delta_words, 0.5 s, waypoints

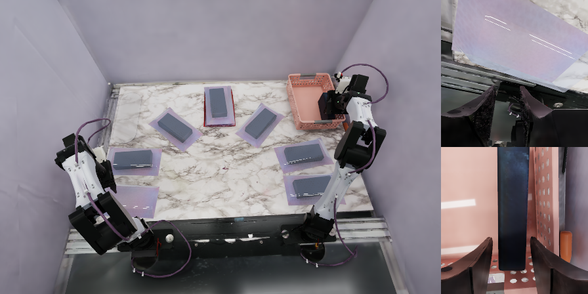R 518 876 689, 2 77 64, 100 -1 -1, 46. L -390 840 291, -3 100 7, 92 0 39, 29. Camera 959, 1 87 49, 100 -1 0

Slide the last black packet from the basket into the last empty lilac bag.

R down 24 away 1 tipnear 2 cw 1 tipleft 1 close 1 L left 1 away 1 tipaway 0 open 1
